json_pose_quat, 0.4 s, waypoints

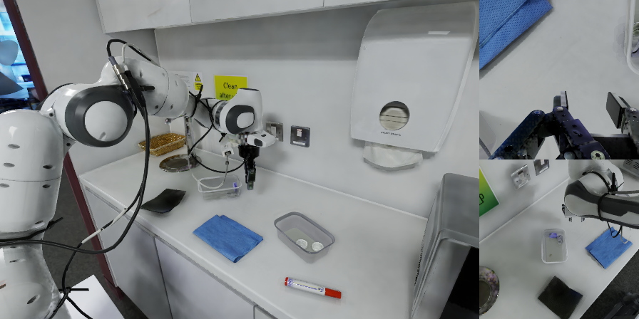R 662 -1 95, -4 -1 -100, 64 77 -3, 48. Camera 58 -550 574, 65 64 -42, 69 -73 -4
{"arm": {"position": [0.662, -0.001, 0.095], "rotation": [0.016, -0.342, -0.939, 0.011], "gripper": 0.048}}

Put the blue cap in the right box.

{"arm": {"position": [0.696, 0.118, 0.089], "rotation": [0.012, -0.304, -0.952, 0.045]}}
